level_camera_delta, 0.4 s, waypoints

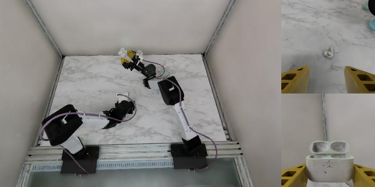R -93 718 680, -82 -42 40, 42 5 91, 58. L -65 867 437, 26 53 81, 96 -21 -17, 46. Camera 938, 1 87 50, 100 -1 0

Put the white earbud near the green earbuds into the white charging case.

R500498499500500500459 L513514519518492516501
